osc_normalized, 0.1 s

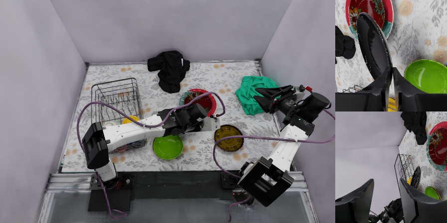R 284 -335 308, 88 45 -17, -13 -13 -98, 42. L 222 -64 183, 47 -45 -76, -87 -9 -49, 5. Camera -181 17 960, 51 2 -86, 0 -100 -3

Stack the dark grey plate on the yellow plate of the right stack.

[0.000, 0.000, 0.000, 0.000, 0.000, 0.000, 0.06, -0.029, -0.048, -0.032, 0.011, -0.032, -0.057, 1.00]
